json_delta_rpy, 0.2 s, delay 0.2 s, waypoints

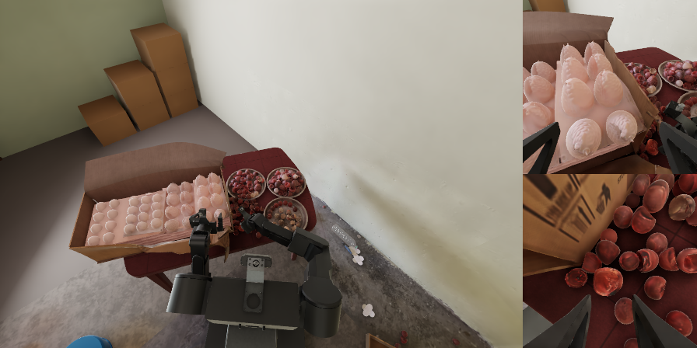R 427 96 66, 25 43 -87, 78 -62 -9, 41. L 364 247 284, 93 2 -36, 3 -100 1, 99. Camera -110 -20 1204, 63 4 -78, 7 -100 1

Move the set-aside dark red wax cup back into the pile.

{"right": {"position": {"x": -2.7, "y": 5.6, "z": -5.7}, "rotation": {"roll": -0.1, "pitch": 0.3, "yaw": -0.2}, "grip": 0.42}}
